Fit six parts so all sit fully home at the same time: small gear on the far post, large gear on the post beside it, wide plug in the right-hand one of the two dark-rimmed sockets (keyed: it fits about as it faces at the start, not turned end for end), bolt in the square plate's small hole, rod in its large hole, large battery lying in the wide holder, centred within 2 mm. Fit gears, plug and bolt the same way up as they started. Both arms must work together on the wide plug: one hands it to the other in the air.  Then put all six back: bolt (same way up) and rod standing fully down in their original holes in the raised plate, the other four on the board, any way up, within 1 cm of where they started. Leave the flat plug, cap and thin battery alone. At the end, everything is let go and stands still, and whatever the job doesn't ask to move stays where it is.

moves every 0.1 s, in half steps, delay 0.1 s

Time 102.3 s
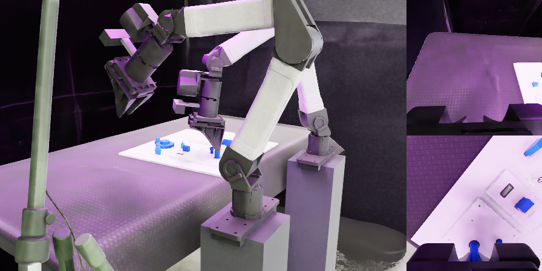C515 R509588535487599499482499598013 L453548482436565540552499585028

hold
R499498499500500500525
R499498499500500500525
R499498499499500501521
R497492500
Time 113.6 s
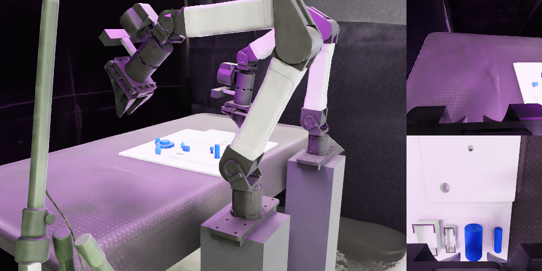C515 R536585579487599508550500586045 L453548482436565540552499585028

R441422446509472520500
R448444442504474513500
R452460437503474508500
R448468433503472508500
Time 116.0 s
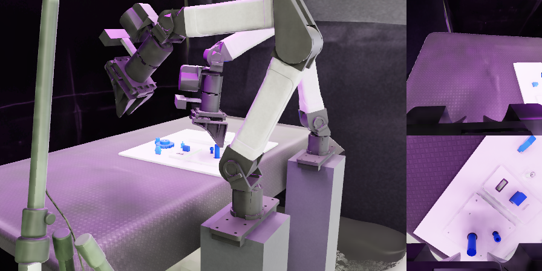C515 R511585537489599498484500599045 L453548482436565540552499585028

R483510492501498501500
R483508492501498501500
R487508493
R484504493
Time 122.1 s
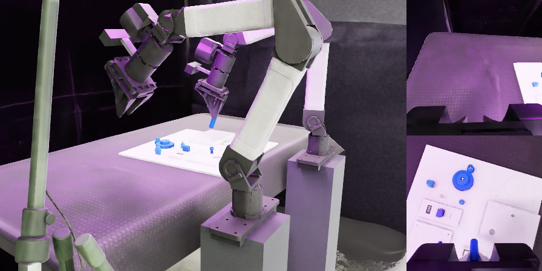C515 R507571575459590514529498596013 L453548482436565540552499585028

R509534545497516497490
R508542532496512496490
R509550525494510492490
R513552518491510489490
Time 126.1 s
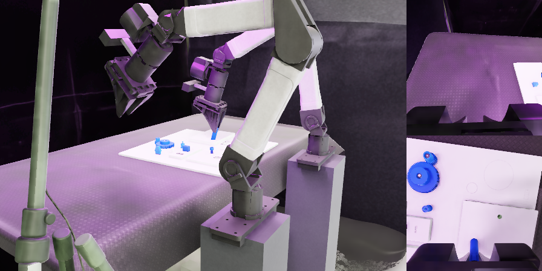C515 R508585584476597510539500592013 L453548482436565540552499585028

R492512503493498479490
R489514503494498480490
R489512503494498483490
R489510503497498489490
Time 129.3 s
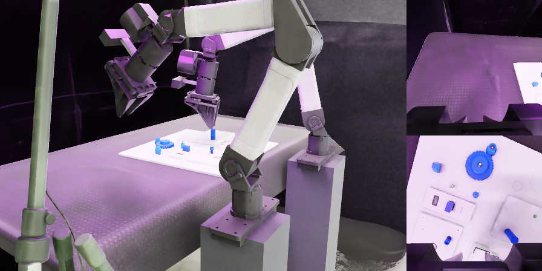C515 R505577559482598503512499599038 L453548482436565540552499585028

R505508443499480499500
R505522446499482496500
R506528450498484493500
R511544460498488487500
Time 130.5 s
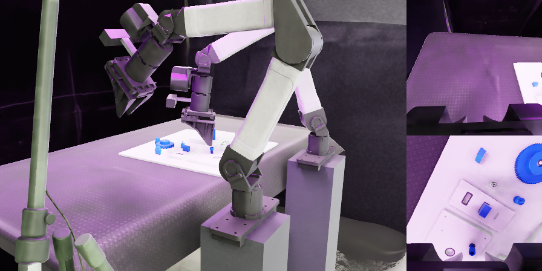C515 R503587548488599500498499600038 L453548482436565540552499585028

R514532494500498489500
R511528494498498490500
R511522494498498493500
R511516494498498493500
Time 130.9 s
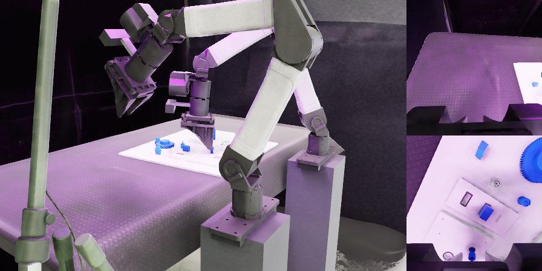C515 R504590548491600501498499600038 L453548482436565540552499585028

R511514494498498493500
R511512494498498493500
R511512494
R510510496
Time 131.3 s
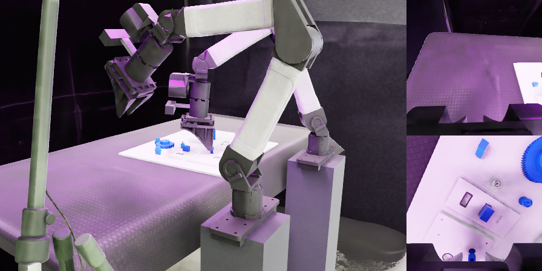C515 R504590548492600501498499600038 L453548482436565540552499585028

R510508496
R508506497
R508504497
R507504498
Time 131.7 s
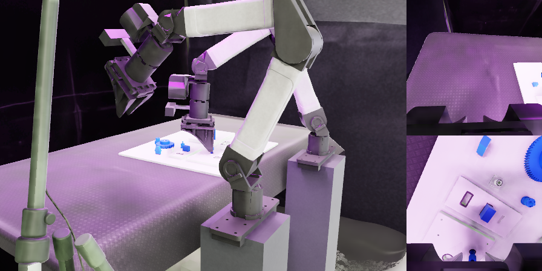C515 R504591548493600501498499600038 L453548482436565540552499585028

R504502499
hold
hold
hold
R500500500500500500461
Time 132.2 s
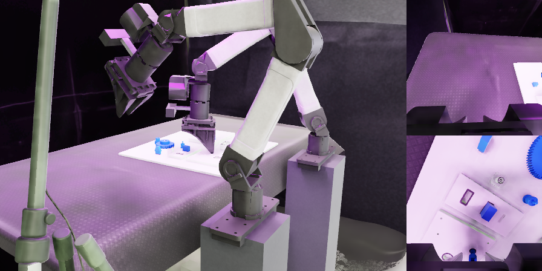C515 R505591548494600501498499600038 L453548482436565540552499585028

R500500500500500500461
R500500500500500500477
R500500500500502500490
R499500501501502501490
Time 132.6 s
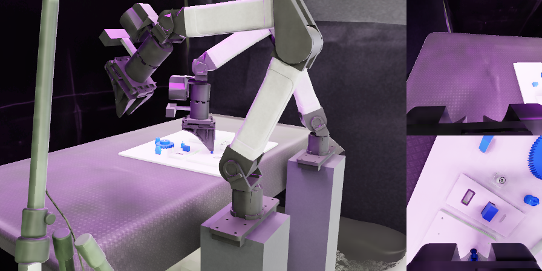C515 R505591548494600500497500600010 L453548482436565540552499585028

R499500501501502501490
R499494501
R500490500500502503490
R499486501
R497480500500500506490
R497474500500500508490
R496470501500500511490
R497470500499502510490
R497470500500502508490
R494472500500502508490
R494474500500500508490
R494474500500500508490
R494474500500500508490
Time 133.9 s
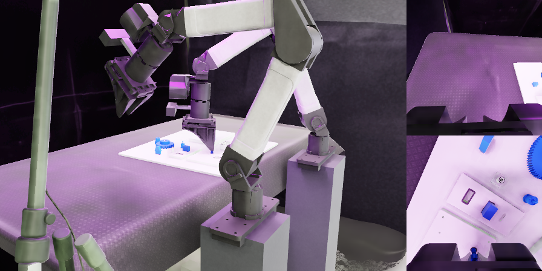C515 R505591547493600500497500600010 L453548482436565540552499585028

R494478500500502508490
R494486500
R497496500
hold
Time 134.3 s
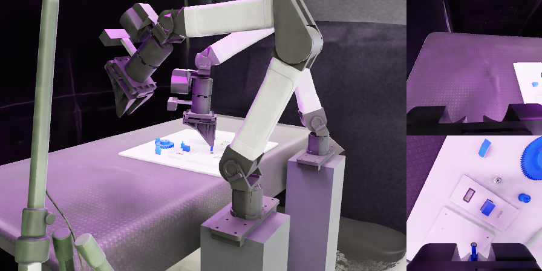C515 R505587547490600500497500600010 L453548482436565540552499585028

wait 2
R500476506500502506490
R502452510500504514490
R499426541502512524490
R497414569503520528490
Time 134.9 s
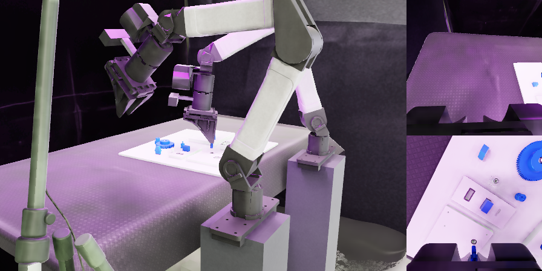C515 R505583548486599500498500600010 L453548482436565540552499585028

R498436592505526524490
R500462598507528518490
R499482588506524514490
R497494586506524511490
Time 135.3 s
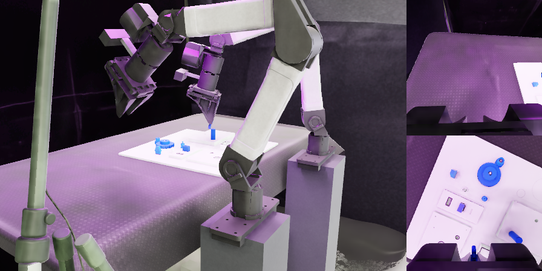C515 R504572561471596505513499599010 L453548482436565540552499585028

R496498591506524511490
R495500592506524511490
R498500592506524511490
R498500595506522514490
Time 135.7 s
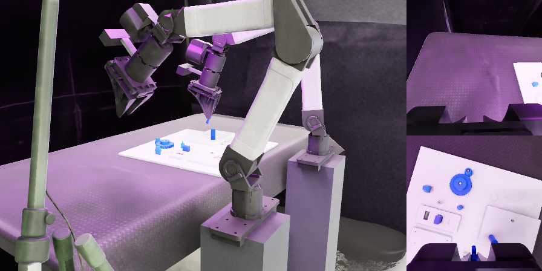C515 R502571575465593512528499596010 L453548482436565540552499585028

R499502591506522511490
R500514589504522510490
R497524586503522508490
R499534582500520506490
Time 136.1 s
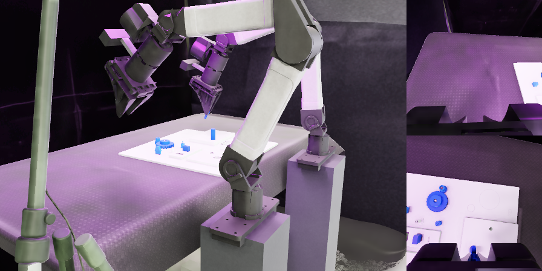C515 R500570589458588521541499591010 L453548482436565540552499585028

R504538551499512499490
R503556531494508492490
R502564521494504489490
R502566521491504489490
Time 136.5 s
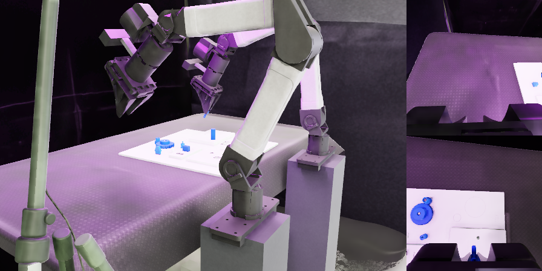C515 R499572598457586525548499588010 L453548482436565540552499585028

R506562520491506489490
R505552518493504490490
R503548514494504492490
R503546511494502492490
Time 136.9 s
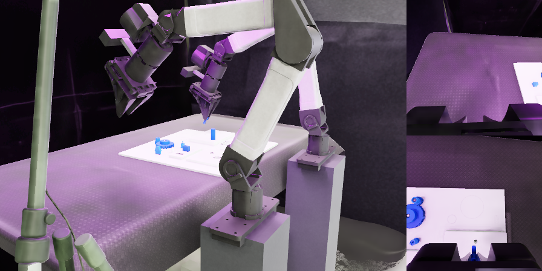C515 R499578600460588524549499587010 L453548482436565540552499585028

R503544508494502492490
R506546508493502490490
R506546508493502490490
R504542507494502492490
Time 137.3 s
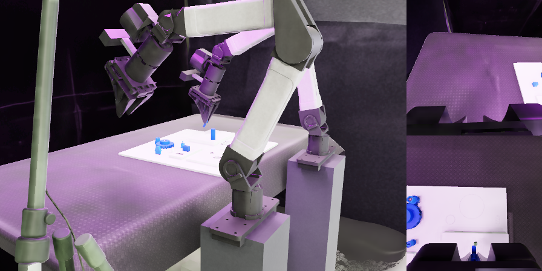C515 R499581600462589523549499587010 L453548482436565540552499585028

R503534508496502493490
R503528508494502494490
R503528508494502494490
R503526508496502496490
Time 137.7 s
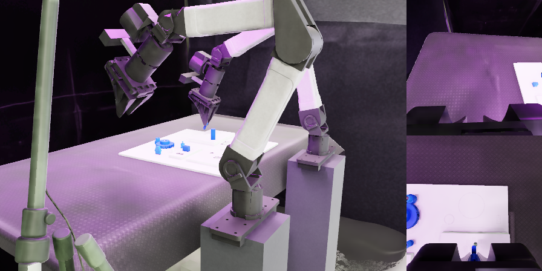C515 R499583600463590523550499587010 L453548482436565540552499585028

R503524508496502496490
R502518507
R500510503
R497502500
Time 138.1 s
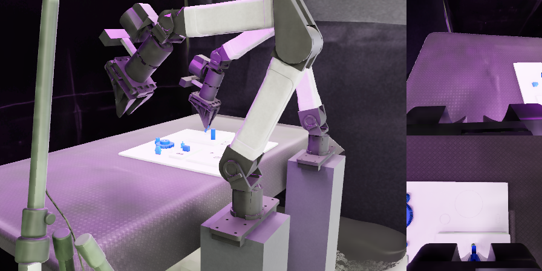C515 R500586601466591522551499586010 L453548482436565540552499585028

R496498501
R496498501
hold
hold
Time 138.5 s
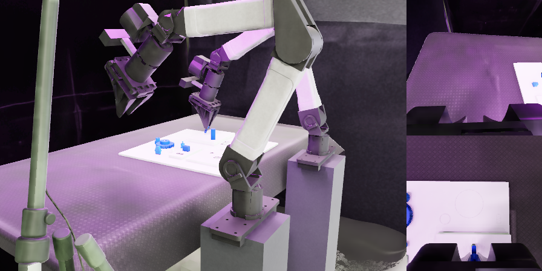C515 R500586601465591521550499586010 L453548482436565540552499585028

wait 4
R499498501
R494502500
R493508499500500497490
R497510497
R501510496
R507508493
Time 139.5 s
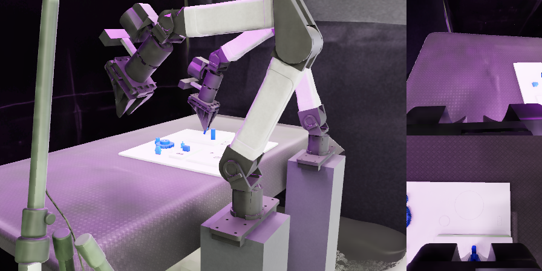C515 R499587601465591521550499586010 L453548482436565540552499585028

R510512490
R515514487
R520516485
R520518485494500486490
R518518487487500476490
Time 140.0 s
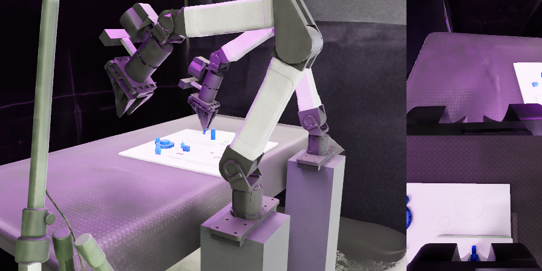C515 R499587601464591521550500586010 L453548482436565540552499585028

R510516493482500469490
R500512497484500468490
R497514500484500471490
R496514501485500472490
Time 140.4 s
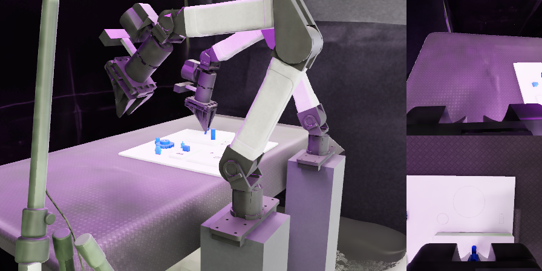C515 R500589601481598511550500586010 L453548482436565540552499585028

R496516501487500476490
R494516503491500480490
R496512501496500487490
R497506500
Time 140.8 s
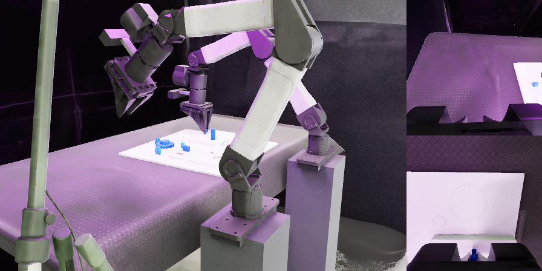C515 R499591601494600504550500586010 L453548482436565540552499585028

hold
hold
hold
R499498499501500499521
R499498499500500500521
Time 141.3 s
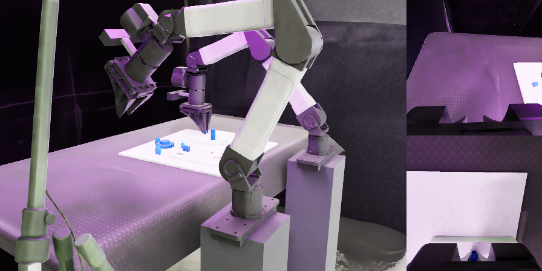C515 R499591601494600504550500586011 L453548482436565540552499585028

R499498499500500500519
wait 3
R501480499503500503500
R503458497504500507500
R483432489509496517500
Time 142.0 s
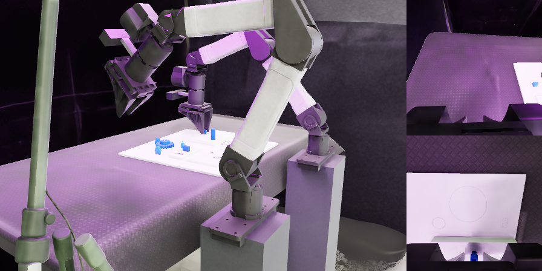C515 R499591601494600504550500586031 L453548482436565540552499585028

R459408480513492527500
R434412467515488531500
R416430461515484534500
R417454459512484531500
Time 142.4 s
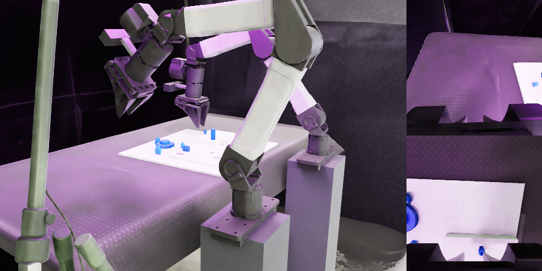C515 R493584598485599508547500589031 L453548482436565540552499585028

R424466458509484525504
R424468460509484525500
R420470462509484525500
R421480460508484524500
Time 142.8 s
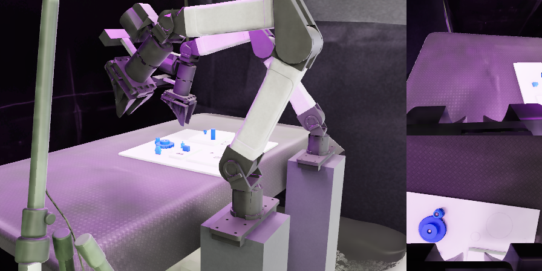C515 R479581592471595512538500592035 L453548482436565540552499585028

R421488458507484521500
R427498460507484518500
R434516462504486513500
R443524467504486510500
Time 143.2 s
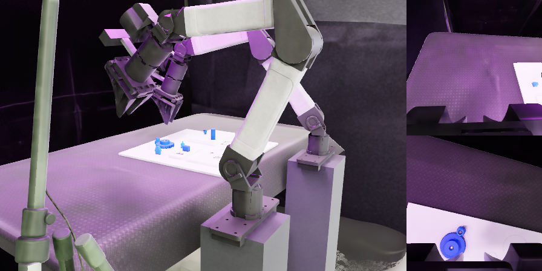C515 R466578586458590513530500595035 L453548482436565540552499585028

R454526475504488507500
R471530484501492501500
R481530490501494499500
R487524496
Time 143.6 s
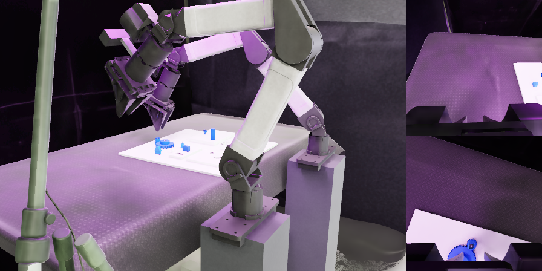C515 R460584582455589512526500597035 L453548482436565540552499585028

R490522496
R493518496501496499500
R497522494
R498524493500496494500
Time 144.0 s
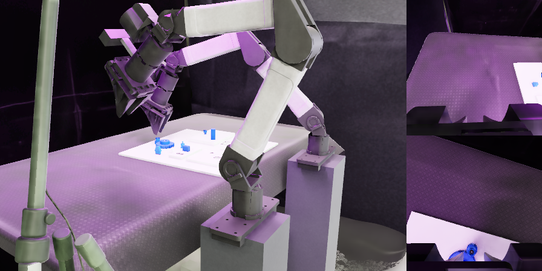C515 R458587582455589512526500597035 L453548482436565540552499585028

R499522496
R497518494
R497516494500496497500
R497512494
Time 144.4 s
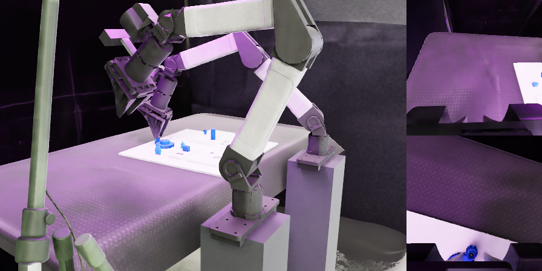C515 R459590582458590511526500597035 L453548482436565540552499585028

R497510494
R499504496
R497500494
R497500494
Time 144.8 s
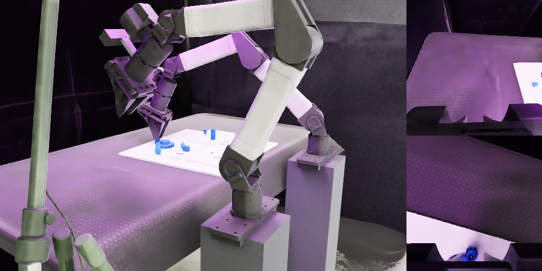C515 R459591582458590511526500597035 L453548482436565540552499585028

R499500496
hold
hold
hold
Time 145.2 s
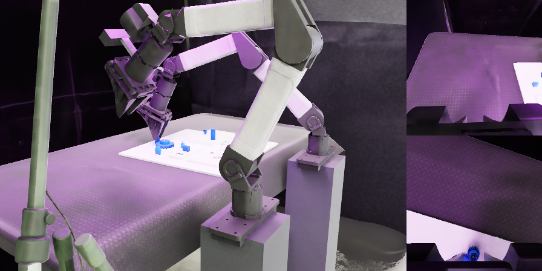C515 R458591582458590511524500597035 L453548482436565540552499585028

hold
R500502503500500500472
R501500501500500500472
R501500501500500500485
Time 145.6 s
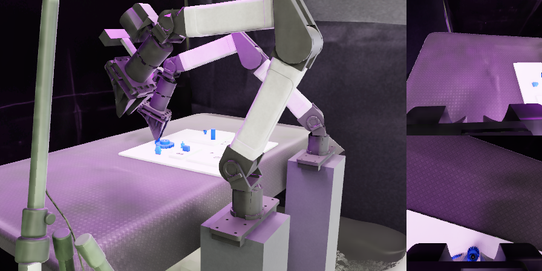C515 R458591581458590510524500597017 L453548482436565540552499585028

R500500503500500500494
R501500501500500500494
R500500503500500500494
R501492501
R501484501500500503490
R499476501501500504490
R499468501503500506490
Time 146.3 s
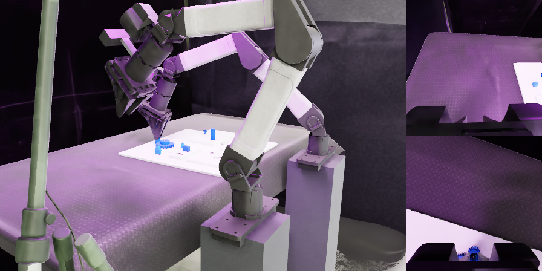C515 R458591581458590510524500597013 L453548482436565540552499585028

R499460501502500507490
R499450501503500508490
R499452501503500508490
R499452501503500508490
R499452501503500508490
R499452501503500508490
R499452501503500508490
R499456501503502508490
R499468501502502507490
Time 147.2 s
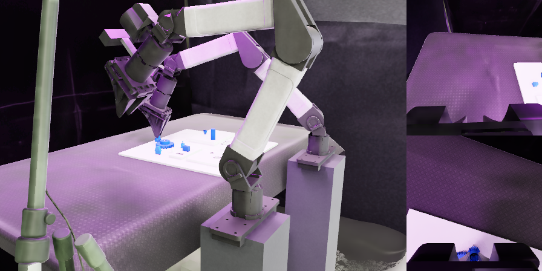C515 R458588581457589510524500597013 L453548482436565540552499585028

R501488501
R503506500
R503514500
R503514500
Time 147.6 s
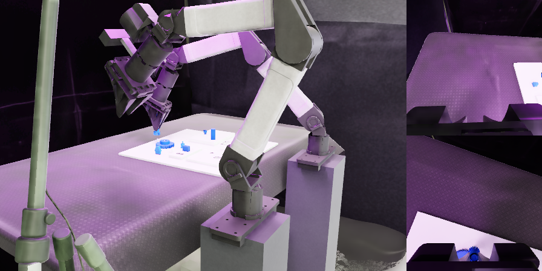C515 R458583582454588511524500597013 L453548482436565540552499585028

R503514500
R503514500
R503514500
R503514500
R504514499
R504514499
R503512500
R500508500
R500506500
R500506500
R500506500
R500506500
R500506500
R500506500
R500506500
R500504500
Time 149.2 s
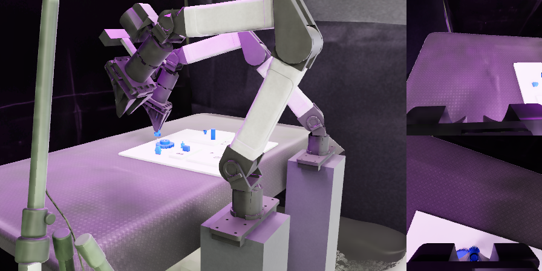C515 R458584581454588511524500597013 L453548482436565540552499585028

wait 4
R503476500501500504490
R507452501502500507490
R531444516502506510490
R554436530504510513490
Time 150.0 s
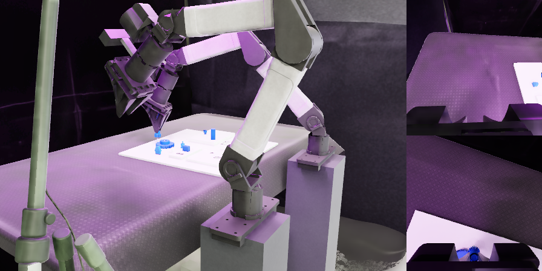C515 R460585581455589511524500597013 L453548482436565540552499585028

R556428534505512515490
R559432548505514515490
R563446553504516513490
R565462545503514508490
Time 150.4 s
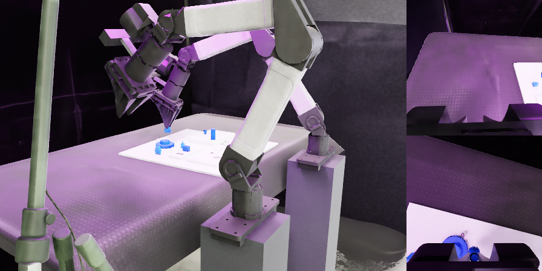C515 R468581586453587514529500596013 L453548482436565540552499585028

R560484541503514506490
R549496536501512504490
R537492525501508504490
R522494518500504503490
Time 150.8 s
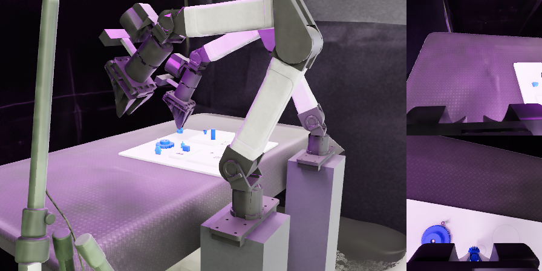C515 R478585592455588517536500593013 L453548482436565540552499585028

R509492511500502503490
R500486508
R502494507501500501490
R503502506
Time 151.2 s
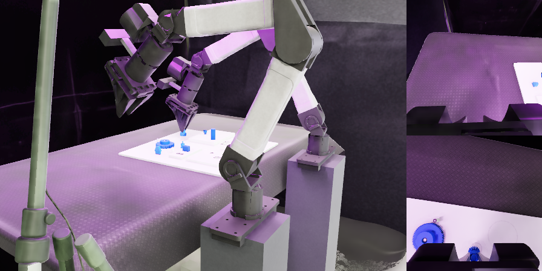C515 R479587594457588518538500593013 L453548482436565540552499585028

R503508506499500499490
R504516504
R504520504499500496490
R504518504
